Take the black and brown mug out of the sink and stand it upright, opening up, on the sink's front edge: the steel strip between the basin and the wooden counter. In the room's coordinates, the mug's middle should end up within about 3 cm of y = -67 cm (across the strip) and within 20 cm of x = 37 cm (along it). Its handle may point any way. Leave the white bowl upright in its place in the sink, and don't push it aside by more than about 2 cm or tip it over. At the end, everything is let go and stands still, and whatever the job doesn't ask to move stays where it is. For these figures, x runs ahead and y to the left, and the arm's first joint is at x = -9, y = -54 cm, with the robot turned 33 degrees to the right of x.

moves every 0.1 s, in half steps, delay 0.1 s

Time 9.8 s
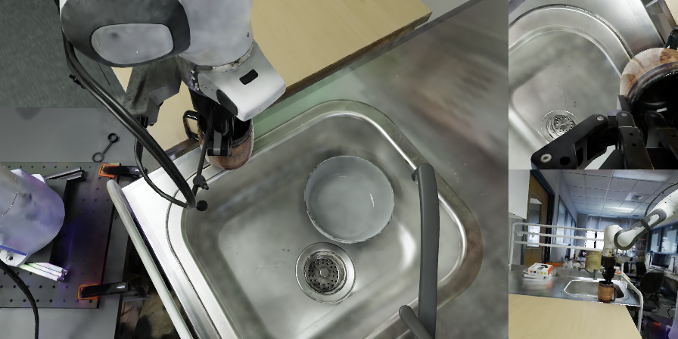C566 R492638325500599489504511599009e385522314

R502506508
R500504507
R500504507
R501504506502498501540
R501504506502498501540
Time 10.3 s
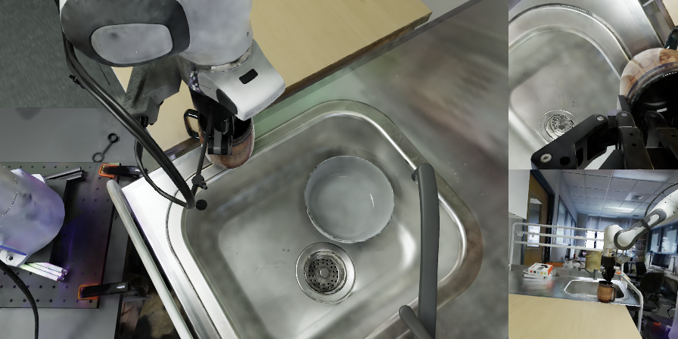C566 R492639326500599490505510599015e385522315

R500502504502498501540
R503494499502498501540
R506468494500498500540
R506446494500498500540
R503408495500498500540
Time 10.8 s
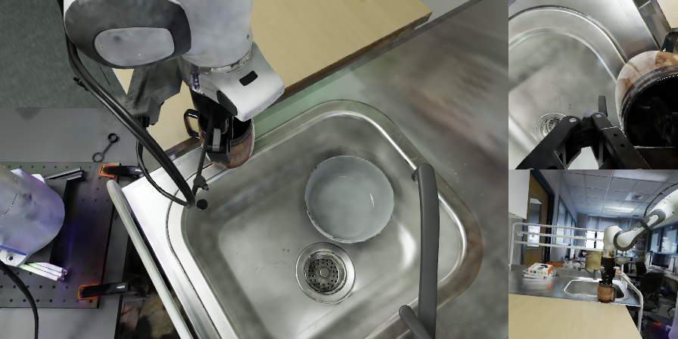C566 R492639326500600491505509599056e385522315

R496376495499498502532
R492364495499498502522
R489364495499498502514
R485394493
R487424491
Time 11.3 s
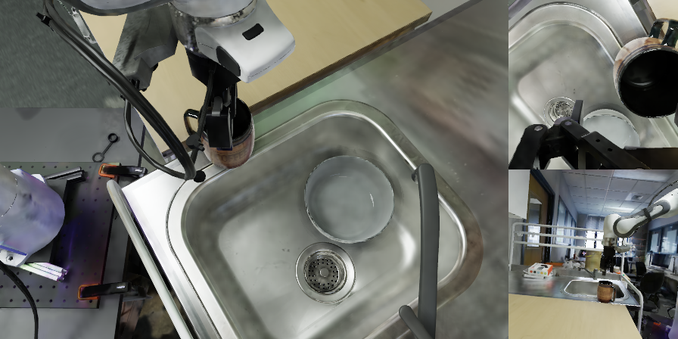C566 R494619327502600490505510599087e379522315

R485454490
R488474490501498506500
R488482490501498506500
R488482490501498506500
R487482491501498506500
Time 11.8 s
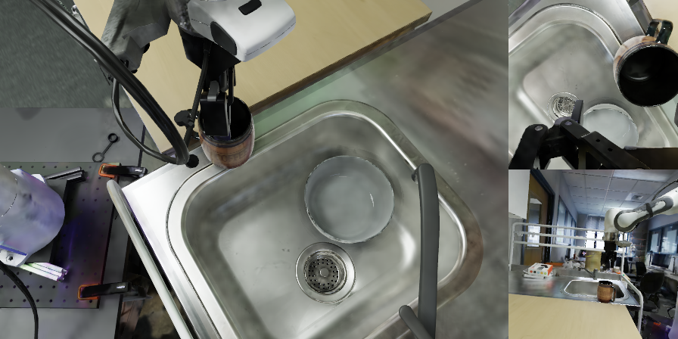C566 R494616327502600490505509599087e376523315

R487482491501498506500
R490484493
R492488497
R496494500
R498498503
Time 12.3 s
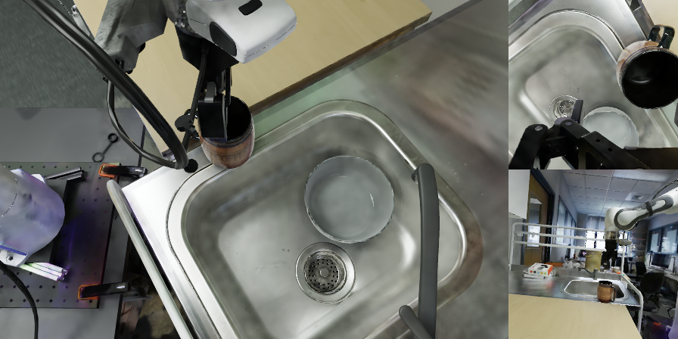C566 R492614325500600491504509600087e376523315

R500500504
R500502504
hold
hold
hold
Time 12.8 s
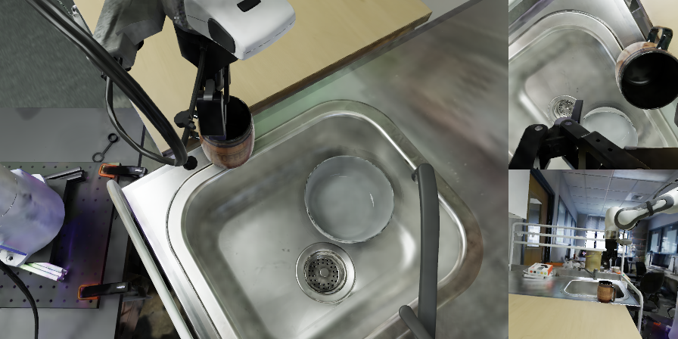C566 R492613326500600491503509600087e376523315

hold
hold
hold
hold
hold
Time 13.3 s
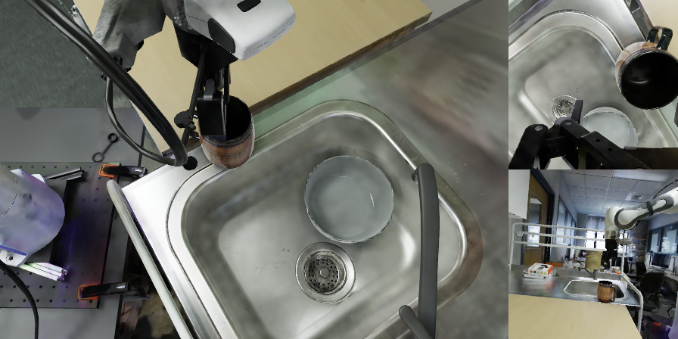C566 R492613326500600491503509600087e376523315

hold
hold
hold
hold
hold
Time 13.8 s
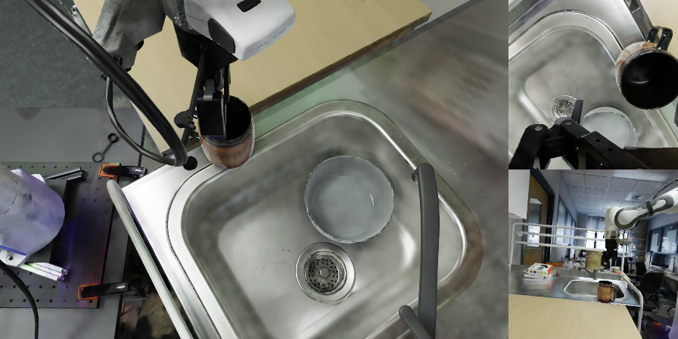C566 R492614326500600491503509600087e376523315

hold
hold
hold
hold
hold
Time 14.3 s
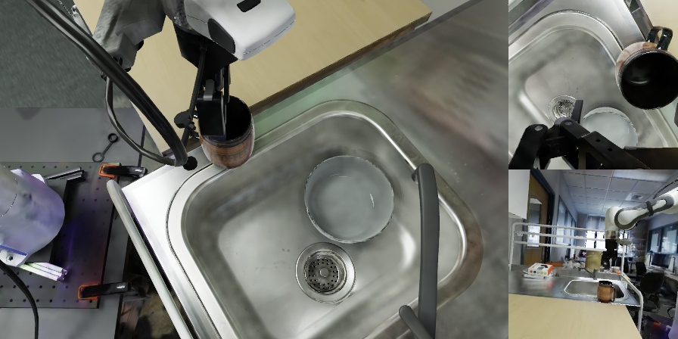C566 R492614326500600491503509600087e376523315

done
